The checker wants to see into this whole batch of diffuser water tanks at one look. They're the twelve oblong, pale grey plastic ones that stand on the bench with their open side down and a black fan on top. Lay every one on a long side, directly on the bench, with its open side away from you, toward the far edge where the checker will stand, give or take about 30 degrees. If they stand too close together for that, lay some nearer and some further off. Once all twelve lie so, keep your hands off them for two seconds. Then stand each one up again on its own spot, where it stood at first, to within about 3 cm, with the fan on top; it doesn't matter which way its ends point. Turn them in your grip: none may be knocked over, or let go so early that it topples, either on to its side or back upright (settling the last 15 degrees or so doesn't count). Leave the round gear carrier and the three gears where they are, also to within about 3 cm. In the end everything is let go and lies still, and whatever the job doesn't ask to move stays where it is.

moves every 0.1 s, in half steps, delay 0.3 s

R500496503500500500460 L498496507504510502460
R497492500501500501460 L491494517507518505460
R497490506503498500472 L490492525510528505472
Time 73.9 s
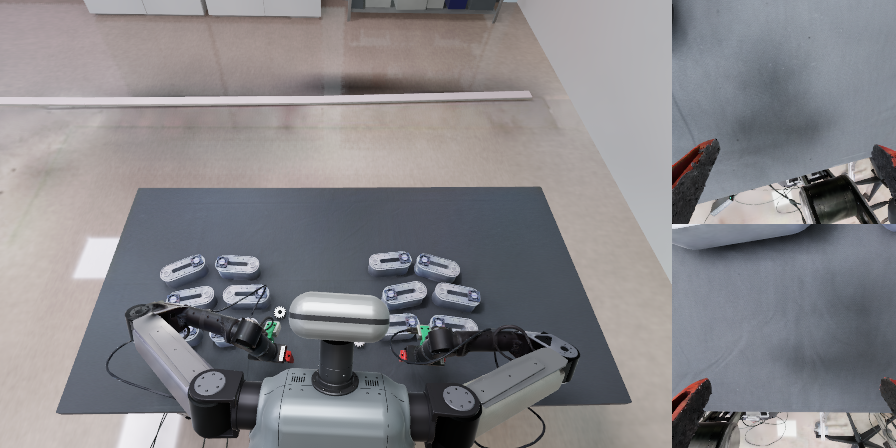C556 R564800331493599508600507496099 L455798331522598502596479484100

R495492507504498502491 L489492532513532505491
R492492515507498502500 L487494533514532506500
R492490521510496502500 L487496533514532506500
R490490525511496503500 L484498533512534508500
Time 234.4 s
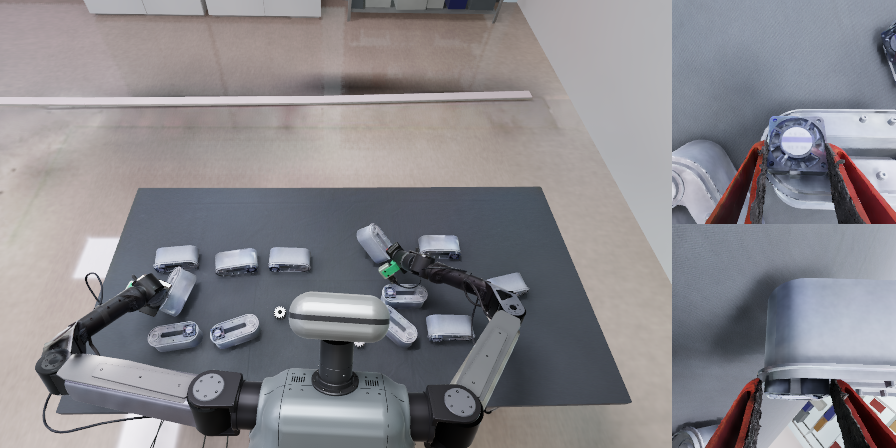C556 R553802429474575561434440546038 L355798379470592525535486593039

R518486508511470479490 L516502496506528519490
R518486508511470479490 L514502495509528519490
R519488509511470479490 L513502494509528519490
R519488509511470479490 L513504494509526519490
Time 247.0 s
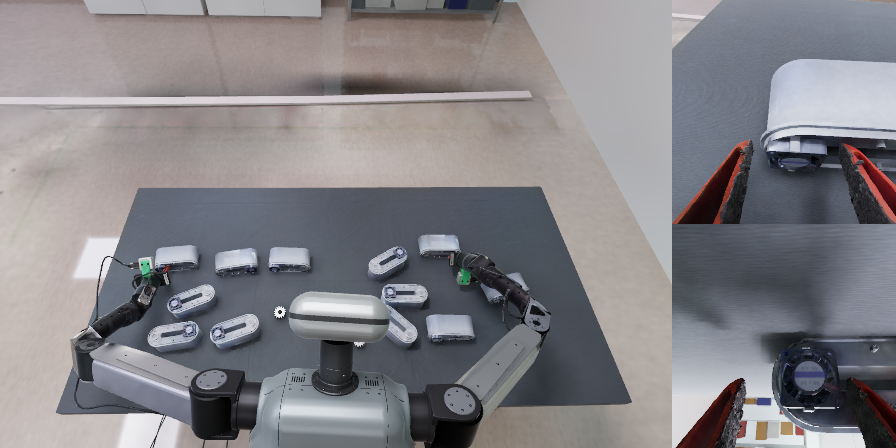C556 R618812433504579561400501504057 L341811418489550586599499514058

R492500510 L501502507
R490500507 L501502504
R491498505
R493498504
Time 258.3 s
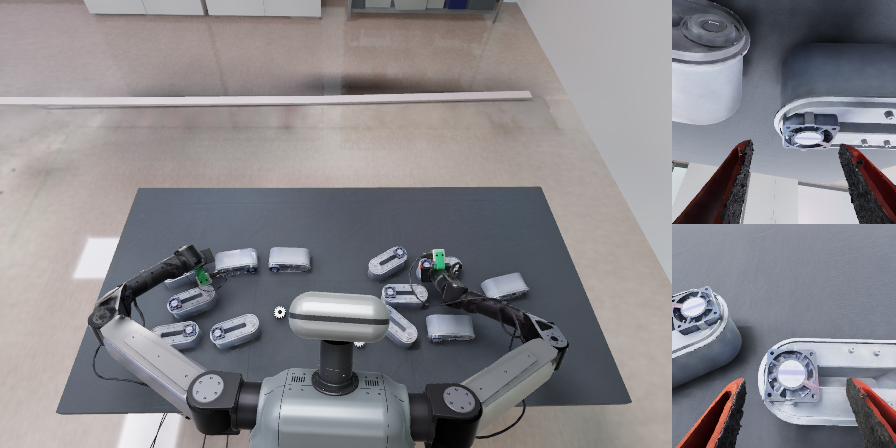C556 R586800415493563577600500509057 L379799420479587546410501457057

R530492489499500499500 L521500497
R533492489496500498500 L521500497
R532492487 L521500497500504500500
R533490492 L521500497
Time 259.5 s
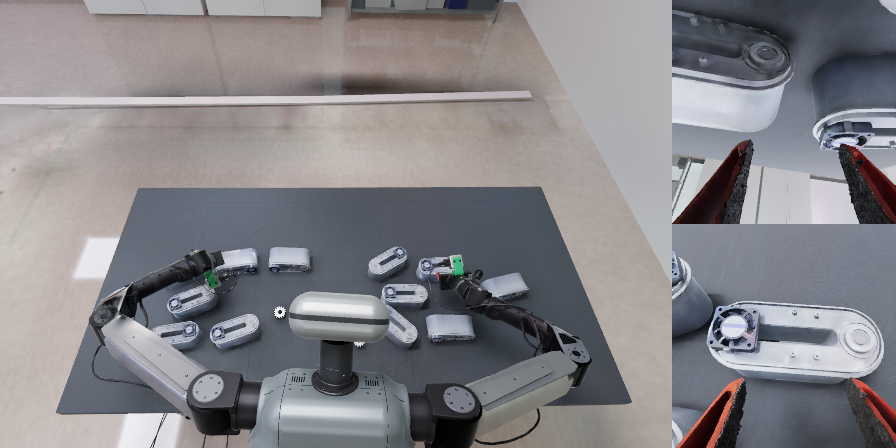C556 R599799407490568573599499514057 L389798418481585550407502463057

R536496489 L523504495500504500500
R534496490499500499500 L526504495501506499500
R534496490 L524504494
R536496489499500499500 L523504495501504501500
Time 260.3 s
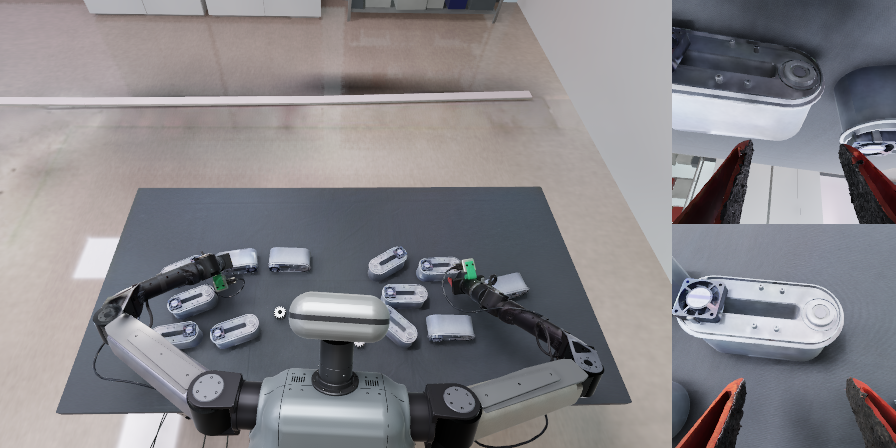C556 R609799402489571569599499517057 L396798417483584552406502467057

R536500486 L524506494501504501500
R533500489497500500500 L524506494500504500500
R535500487 L526504495500506500500
R535500485497502500500 L524504497
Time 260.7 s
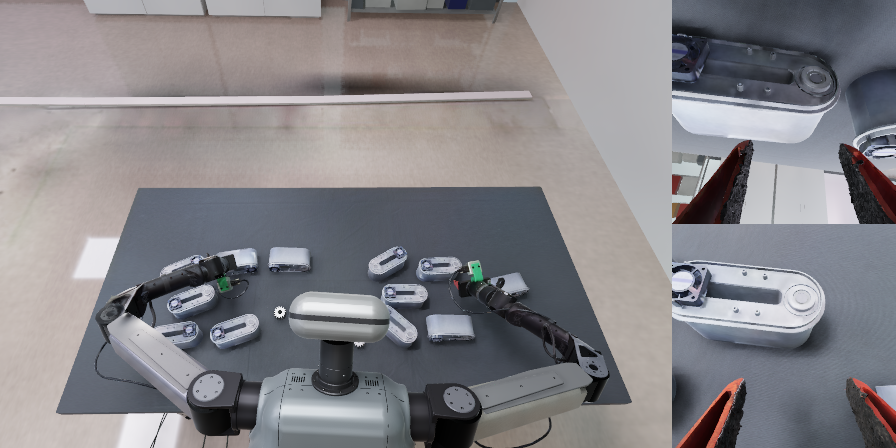C556 R614800400488572568598499518057 L400798417484583554405502469057

R533502486496500498500 L523504495500504500500
R535502485 L524506497501504499500
R533502486497500500500 L526506495503504500500
R533502486 L524506494
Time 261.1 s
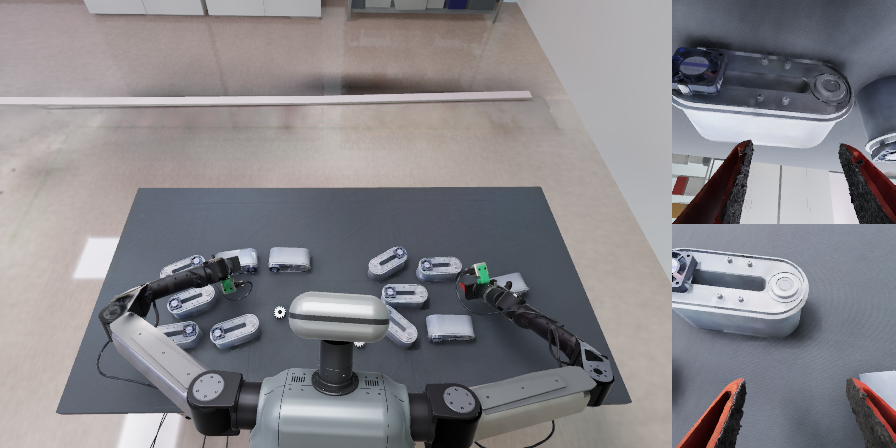C556 R619800397488574566598499519057 L404799416485583555404502472057

R535502485496502498500 L527506494500504500500
R535504485 L526504495500506500500
R533502486496500498500 L523504495
R532504484 L523506495501504501500
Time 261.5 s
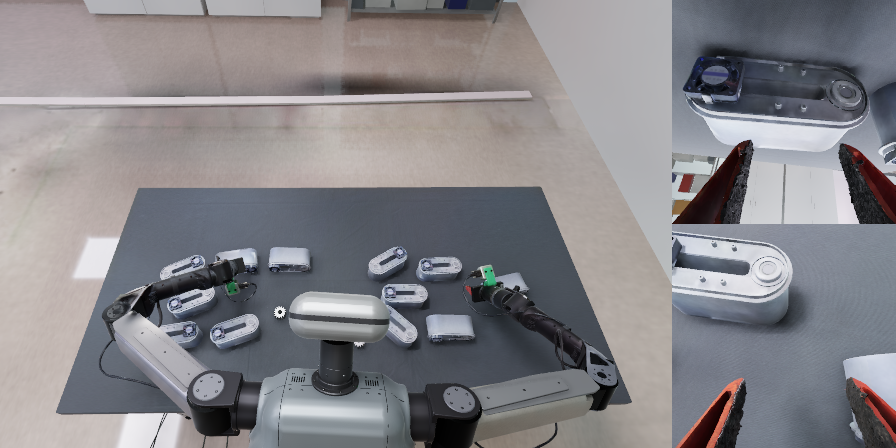C556 R623800395487575565598499521057 L408800416486582556403502474057

R533502486 L524506497503504500500
R532502484497500500500 L524506494
R533504483 L524506494500504500500
R535504485496502498500 L526506495501506501500
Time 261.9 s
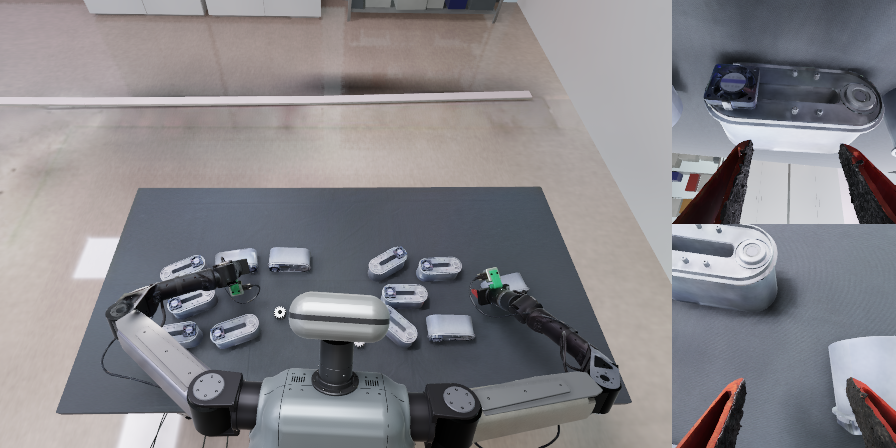C556 R628801392486576563598499522057 L411800415487581557403501476057

R533504486 L526506495
R529502487497500500500 L522506494
R528502486 L520504495500504500500
R527502488497502500500 L520504495
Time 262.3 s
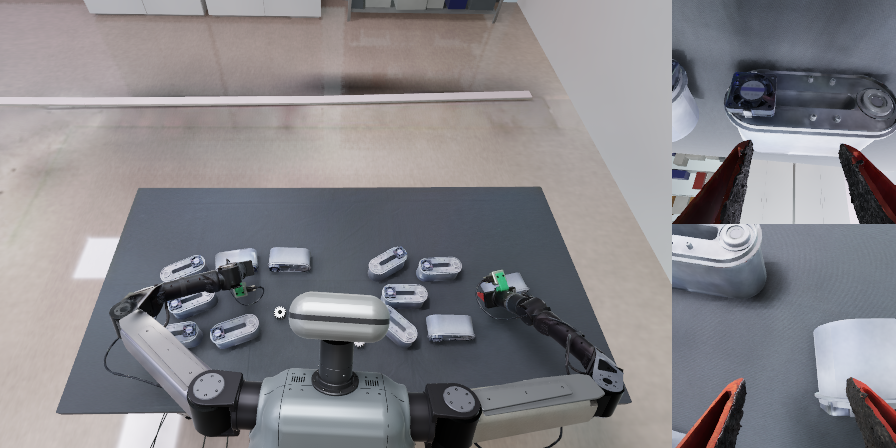C556 R633802390486578561597499523057 L415801415488580558402501479057

R525504488 L519504497
R522502491497500500500 L516506496503504500500
R520502490 L516504496
R519502491 L513506494
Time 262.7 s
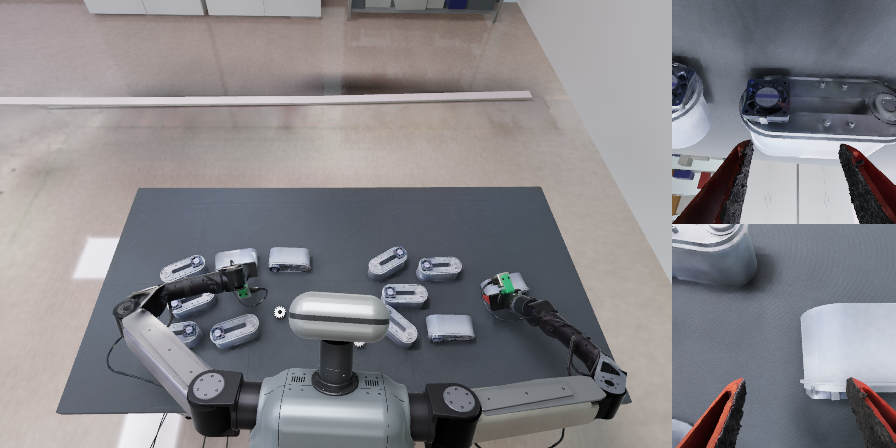C556 R637803388485579560597500524057 L418801414489580559402501481057

R519502491497500497500 L514504498
R517502489 L514504498
R516500494 L513504496500502500500
R514500495 L509502498
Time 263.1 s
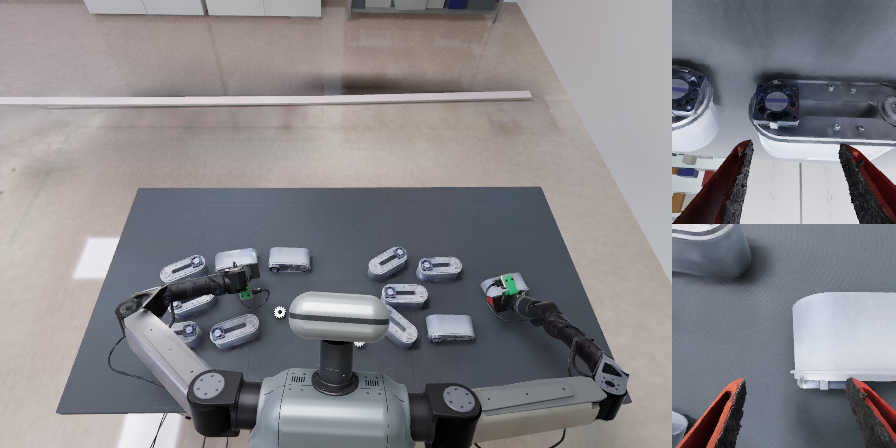C556 R639803386485579559597500525057 L420802414490579560402501482057

R513502494 L507502496
R513502494 L509502498
R513502494 L510504496
R513502494497500500500 L509504498500502500500
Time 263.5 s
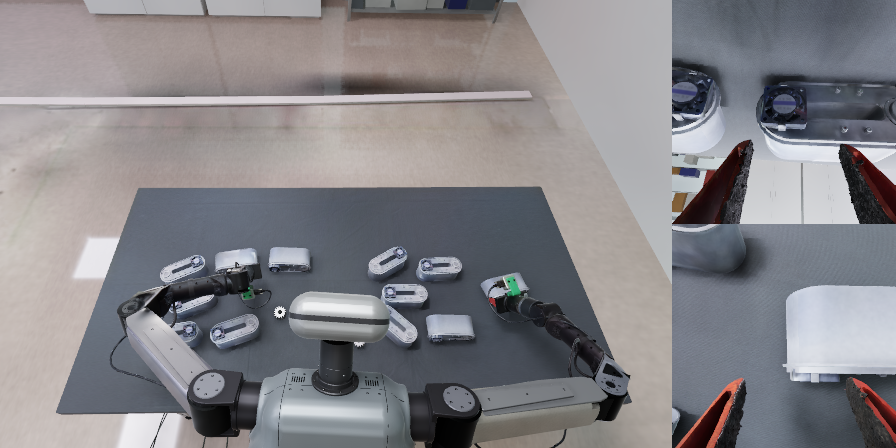C556 R641803386485580558597500525057 L422802414490579560402501482057

R512500495 L509504498
R513500496 L509502498
R510500496 L510502496
R510500496 L509502498500502500500
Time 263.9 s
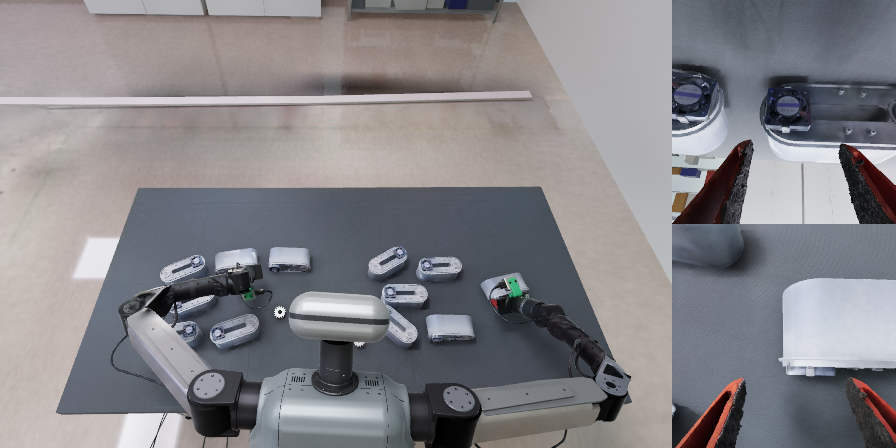C556 R643804385485580558597500526057 L423803414490579560401501483057

R512502495 L509504498
R513502494 L509504498
R513502494 L509504498500502500500
R509500495 L507502499
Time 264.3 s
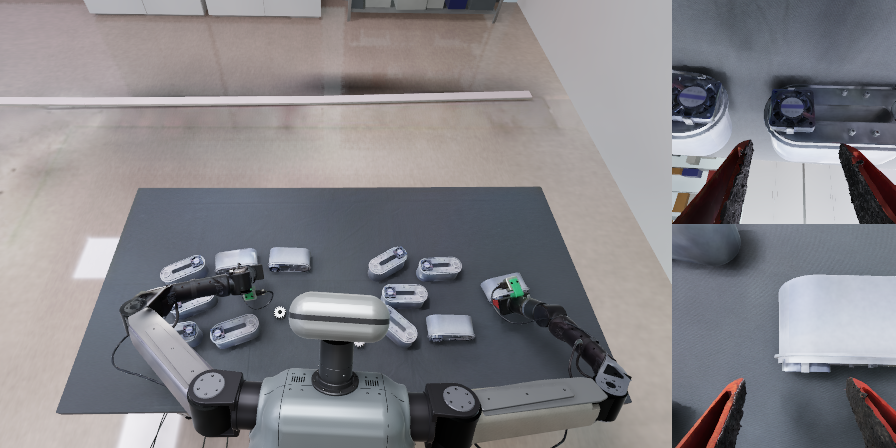C556 R644804384484580557597500526057 L424803413491579561401501484057

R507500496 L506502497
R506500497 L504502499
R506500497
R506500497
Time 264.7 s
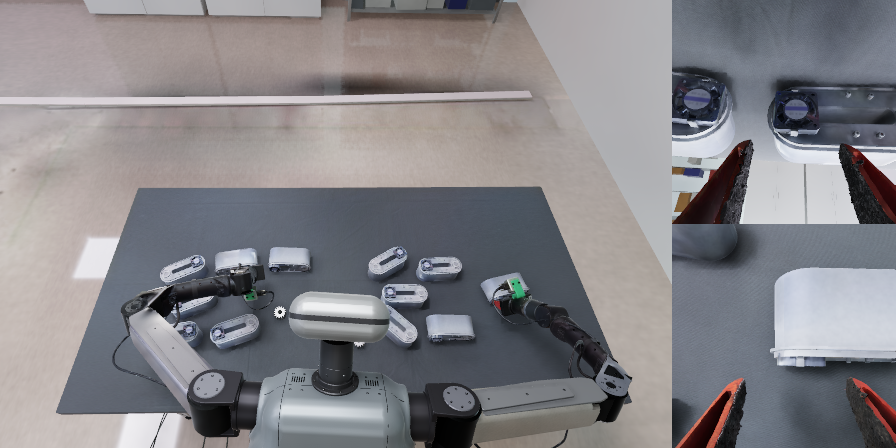C556 R645804384485581557597500526057 L425803413491579561401501484057

R503500497
hold
hold
hold
hold
